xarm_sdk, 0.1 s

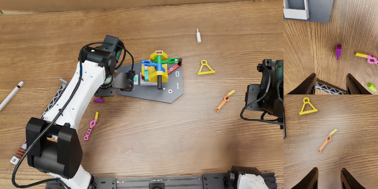R 247 -283 237, 44 -6 -89, -13 -99 0, 28. L 332 177 125, 8 18 -98, -100 -2 -9, 37. Camera 34 27 900, 33 2 -94, -4 -100 -4
right.set_servo_cartesian([247.2, -282.7, 237.4, -179.7, -26.5, -7.7])
right.set_gripper_position(254)
left.set_servo_cartesian([331.8, 177.3, 125.0, -174.8, 10.3, -88.2])
left.set_gripper_position(335)

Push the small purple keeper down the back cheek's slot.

right.set_servo_cartesian([247.0, -282.8, 237.3, -179.7, -26.5, -7.7])
right.set_gripper_position(251)
left.set_servo_cartesian([319.9, 185.4, 103.4, -179.7, 14.7, -92.9])
left.set_gripper_position(333)
